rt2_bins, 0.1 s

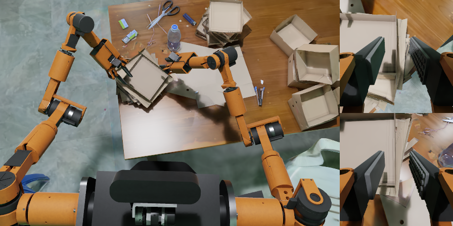R 598 -3 173, 36 51 -78, 84 -55 3, 32. L 519 156 188, -27 -45 -85, -84 55 -3, 32. Camera 17 -21 1337, 30 -1 -96, 3 -100 1

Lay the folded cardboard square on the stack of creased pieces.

1 128 128 128 128 128 128 141 128 128 128 128 128 128 139
